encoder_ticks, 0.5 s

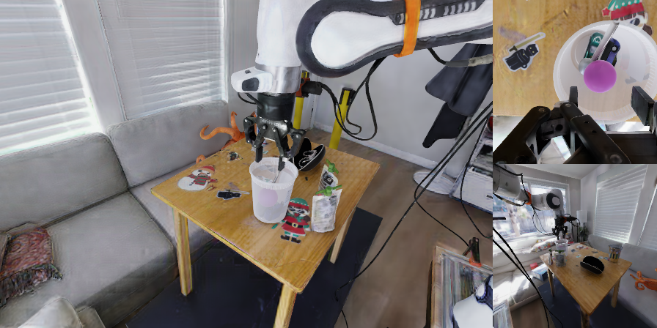R joints -4 5 21 -98 -2 103 -71, 568 161 164, 0 1 -100, -100 1 0, 57. Camera 348 604 468, 46 -71 -53, -83 -55 2
2003,2108,2286,937,2026,3218,1238,57

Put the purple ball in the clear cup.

2009,2114,2286,1066,2025,3092,1240,88
